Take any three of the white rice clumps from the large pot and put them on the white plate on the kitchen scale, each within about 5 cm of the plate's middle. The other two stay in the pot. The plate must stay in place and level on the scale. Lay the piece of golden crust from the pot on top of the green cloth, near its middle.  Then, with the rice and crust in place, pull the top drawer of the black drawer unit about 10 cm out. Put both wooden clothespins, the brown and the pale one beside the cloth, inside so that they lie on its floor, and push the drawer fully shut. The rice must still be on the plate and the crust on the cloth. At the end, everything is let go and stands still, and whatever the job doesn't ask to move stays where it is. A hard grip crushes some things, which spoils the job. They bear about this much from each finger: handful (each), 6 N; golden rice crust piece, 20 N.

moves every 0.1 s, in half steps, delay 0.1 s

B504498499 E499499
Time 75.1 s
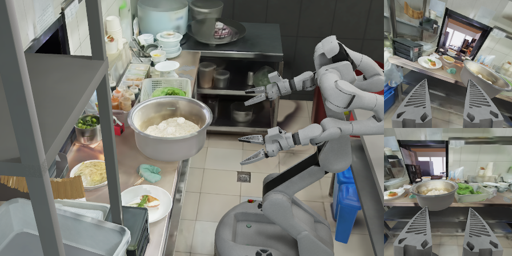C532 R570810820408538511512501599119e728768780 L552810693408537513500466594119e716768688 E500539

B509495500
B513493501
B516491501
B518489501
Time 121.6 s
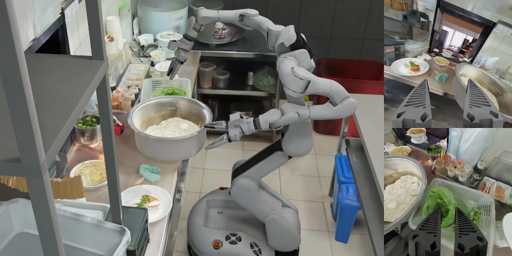C532 R466811885457589485465499594043e580739901 L513810723408537511497466594119e677768722 E500539

R521502435500496500500
R523504435
R523502435
R523502437500498500500
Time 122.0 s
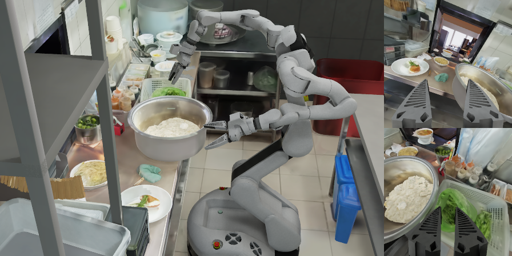C532 R470812869457589483463499593043e581741901 L513810723408537511497466594119e677768722 E500539

R521502435
R519500435500496502500
R514496432
R516496432
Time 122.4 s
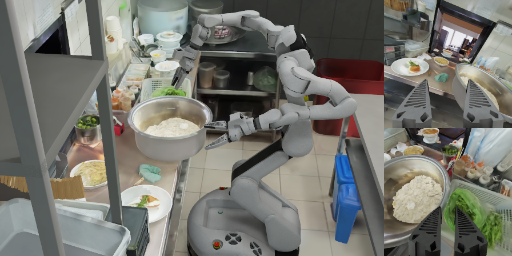C532 R474813858457589483461499592043e581742901 L513810723408537511497466594119e677768722 E500539

R514498432500496502500
R516500430
R518508429
R518512431500496502500
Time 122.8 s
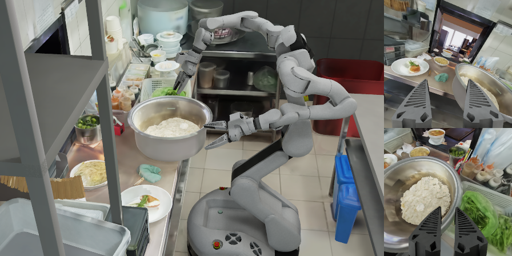C532 R477813844457588482460499592043e579742900 L513810723408537511497466594119e677768722 E500539

R519518435
R521524435
R519528435500498500514
R519530435498496500514
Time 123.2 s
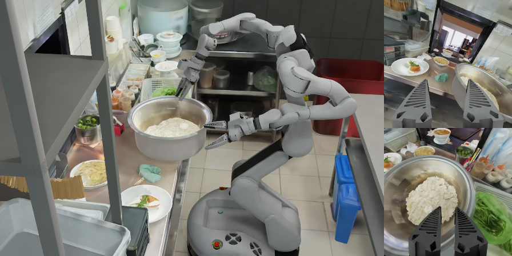C532 R481818830456588482459498591050e576745898 L513810723408537511497466594119e677768722 E500539

R519532435498496500507
R519534437
R521534437
R519532441
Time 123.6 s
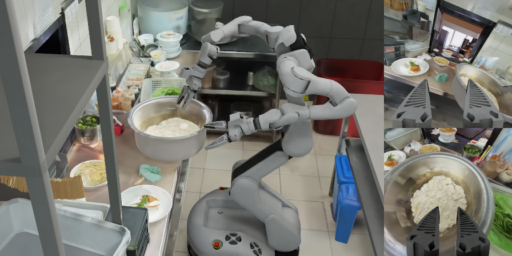C532 R483824820456588481458498591056e573748896 L513810723408537511497466594119e677768722 E500539

R514522462
R511522471
R509524473
R509524473
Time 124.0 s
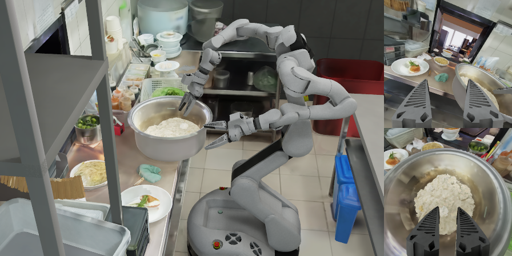C532 R486829812456588480458499591056e571752894 L513810723408537511497466594119e677768722 E500539

R506516483
R505514487
R503514492
R503514492
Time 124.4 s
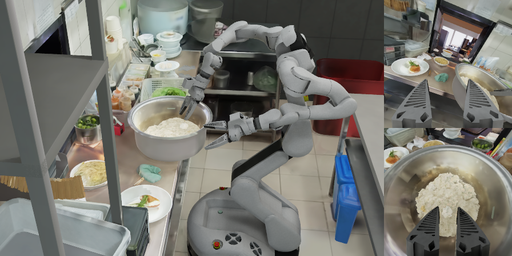C532 R487833808456588480457499590056e570754892 L513810723408537511497466594119e677768722 E500539

R503512494
R501510494e496492500
R502506496e496486502
R491494495
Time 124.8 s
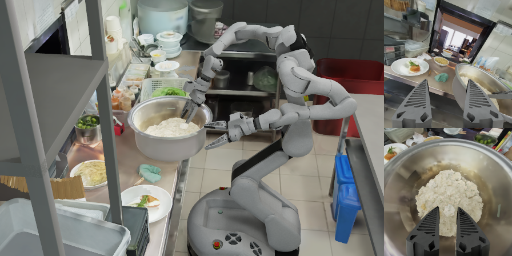C532 R488837807457588480457499590056e569755892 L513810723408537511497466594119e677768722 E500539

R493498495
R498504496
hold
hold
